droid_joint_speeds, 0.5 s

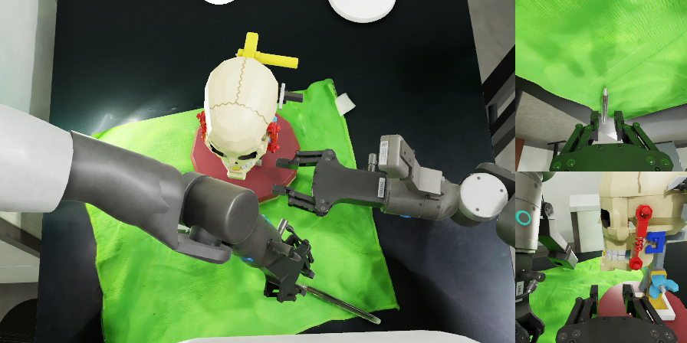R joints 38 48 -87 -80 55 -38 35, 345 -21 115, 18 98 -4, 98 -18 0, 30. L joints -87 19 128 -108 129 -23 18, 211 -47 46, -20 -42 -88, 89 -46 2, 19. Camera 105 19 891, 30 -1 -95, -3 -100 0

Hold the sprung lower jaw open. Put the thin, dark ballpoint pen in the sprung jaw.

[-0.03, -0.05, 0.04, 0.01, -0.04, 0.04, -0.03, 0.57, 0.05, -0.04, 0.00, 0.04, 0.00, 0.00, -0.03, 0.72]
